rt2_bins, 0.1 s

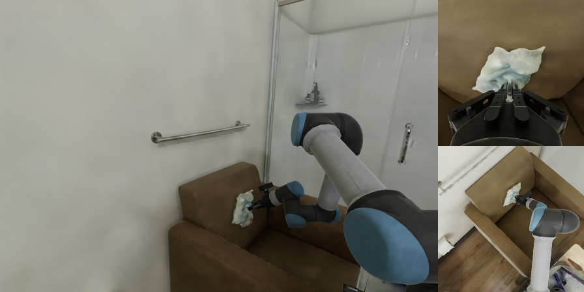R 662 -364 -132, 78 -1 -63, -9 -99 -9, 10. Camera 150 542 448, 62 -75 -23, -77 -64 2

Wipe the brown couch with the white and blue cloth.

0 126 128 124 131 126 127 255
